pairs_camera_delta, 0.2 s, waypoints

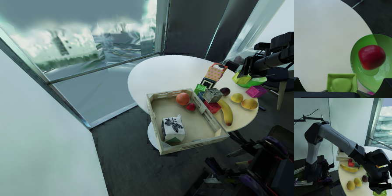R 593 -126 568, 15 0 99, 98 15 -15, 46. Camera 423, 0 -69 -72

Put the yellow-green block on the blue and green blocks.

position x=-10 y=-41 z=-57 rotation rx=+0.1 ry=-0.2 rz=+0.3 grip=-9
